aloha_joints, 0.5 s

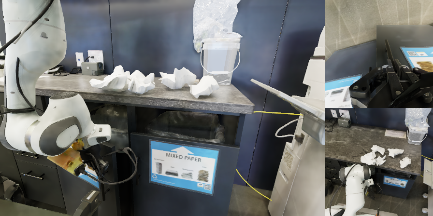R joints 19 62 0 -125 24 202 12, 484 99 -289, 26 -5 -97, 29 96 2, 13. Camera 35 -250 151, 93 21 -31, 23 -97 2
[0.327, 1.081, 0.005, -2.181, 0.412, 3.524, 0.214, 0.15]

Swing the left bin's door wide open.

[0.429, 1.042, 0.046, -2.293, 0.552, 3.521, 0.329, 0.00]
